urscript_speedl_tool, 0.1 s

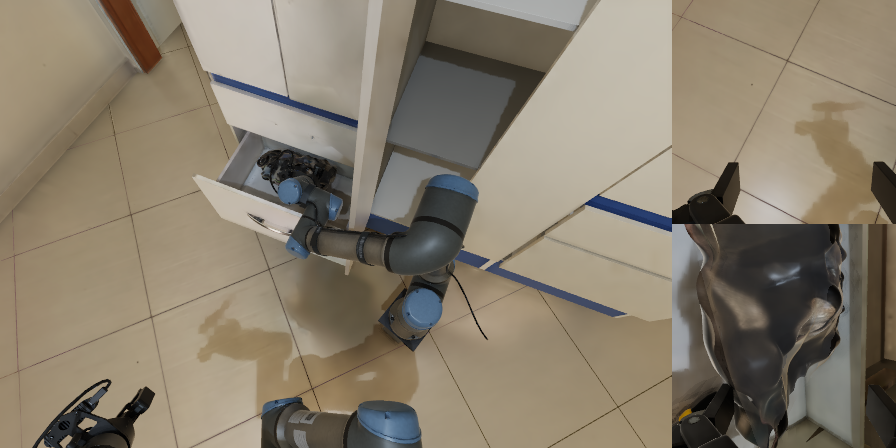R -63 1094 670, 24 77 59, 37 -64 67, 88. L -462 827 -78, -38 87 31, 65 1 76, 88. Camera 1301, 0 91 41, 100 0 0

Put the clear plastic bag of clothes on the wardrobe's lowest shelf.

speedl(in_tool([0.013, 0.006, -0.005, 0.03, 0.03, -0.10]), a=5) # right
rq_move(1) # right
speedl(in_tool([0.000, 0.000, 0.000, 0.00, 0.00, 0.00]), a=5) # left
rq_move(0) # left
